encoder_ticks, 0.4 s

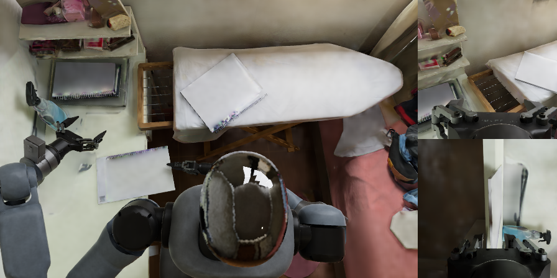R joints -53 68 -28 83 -87 31 18, 253 211 5, 7 99 -15, 1 15 99, 36. L joints 129 -51 -109 -123 -53 34 51, 306 433 312, 76 -35 -56, -41 -91 0, 103. Camera -34 53 1270, 31 1 -95, 6 -100 1
1446,2822,1727,2994,1059,2397,2256,36,3521,1468,804,647,1448,2431,2634,103

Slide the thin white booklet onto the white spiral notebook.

1473,2833,1687,2981,1085,2370,2247,35,3521,1468,804,647,1448,2431,2634,103
